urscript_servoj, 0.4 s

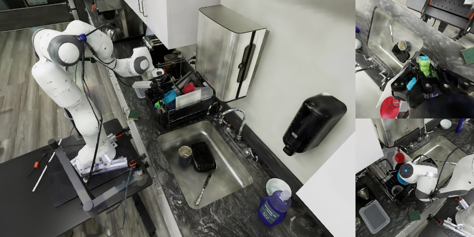R joints -1 -13 19 -149 -25 132 7, 412 56 340, 8 -37 -92, -42 83 -37, 35. Camera 8 -813 1172, 37 59 -71, 85 -53 0
servoj([-0.0105, -0.2209, 0.3242, -2.6032, -0.4343, 2.2959, 0.1282])
rq_move(153)

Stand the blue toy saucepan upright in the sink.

servoj([0.0040, -0.3968, 0.2622, -2.4914, -0.3127, 2.0698, 0.0108])
rq_move(255)
